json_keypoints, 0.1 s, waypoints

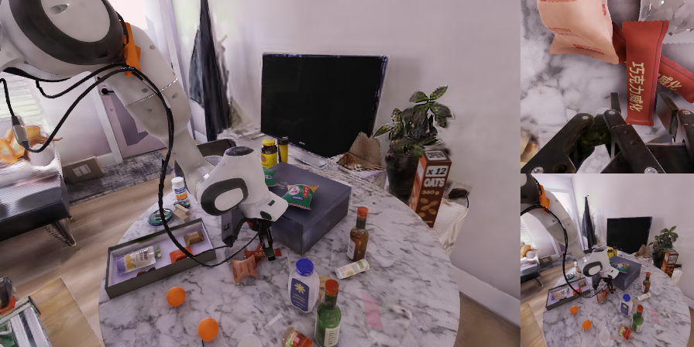R 579 -60 16, 12 -12 -99, 67 74 0, 41. Camera 150 -427 588, 66 59 -47, 64 -76 -6
{"arm": {"points": [564.6, -46.2, 134.6, 559.0, -82.9, 16.5, 599.8, -38.1, 16.2]}}

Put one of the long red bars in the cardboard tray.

{"arm": {"points": [567.5, -45.8, 134.5, 562.7, -81.8, 16.2, 603.2, -36.8, 16.3]}}
